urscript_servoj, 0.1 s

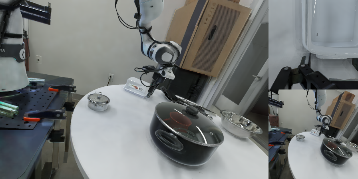R joints 9 55 10 -86 -5 135 55, 640 222 17, -13 8 -99, 58 81 -1, 72. Camera 274 -510 335, 31 88 -35, 94 -22 27
servoj([0.1495, 0.9523, 0.1831, -1.5049, -0.0809, 2.3495, 0.9594])
rq_move(32)

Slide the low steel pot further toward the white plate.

servoj([0.1399, 0.9642, 0.1837, -1.4835, -0.0800, 2.3506, 0.9461])
rq_move(0)
